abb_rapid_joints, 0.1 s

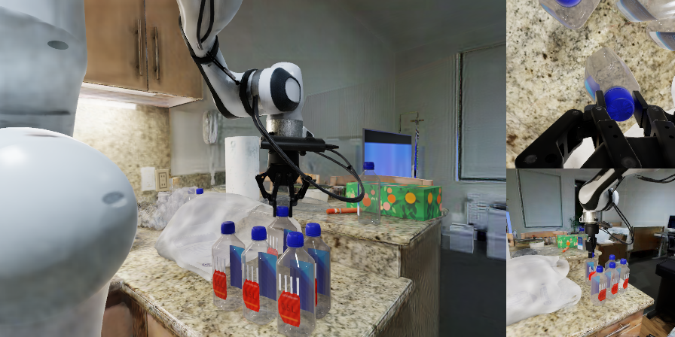R joints -4 -1 11 -124 1 121 -31, 517 69 70, -4 1 -100, -61 79 3, 31. Camera -57 -275 209, 80 60 -5, 60 -80 -2
MoveAbsJ [-4.1,-0.6,11.2,-124.0,1.4,121.4,-30.6], vmax, fine, tool0;
g_MoveTo 30.7;

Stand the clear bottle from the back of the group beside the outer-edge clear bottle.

MoveAbsJ [-4.2,-8.9,10.2,-134.1,2.7,125.6,-42.8], vmax, fine, tool0;
g_MoveTo 0.0;
